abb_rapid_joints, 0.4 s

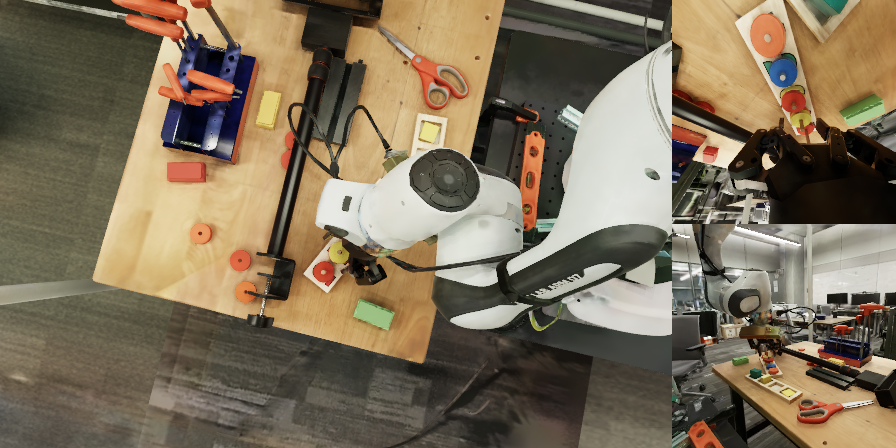R joints 7 9 26 -151 26 179 -37, 434 263 41, 25 24 -94, -69 72 0, 55. Camera 428 293 812, 3 -9 -100, -96 -27 0
MoveAbsJ [7.3,8.8,26.4,-151.2,25.7,179.2,-37.0], vmax, fine, tool0;
g_MoveTo 54.6;

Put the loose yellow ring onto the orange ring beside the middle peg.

MoveAbsJ [7.0,5.3,26.9,-151.8,26.4,176.5,-36.4], vmax, fine, tool0;
g_MoveTo 57.0;
